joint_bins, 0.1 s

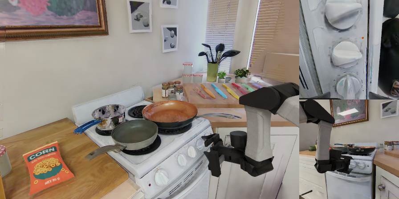R joints -24 158 59 84 -26 -93, 492 -184 -48, 97 4 -23, 23 -5 97, 74. Camera 150 441 438, 71 -62 -34, -68 -73 -7

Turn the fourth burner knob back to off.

128 128 128 128 128 128 255
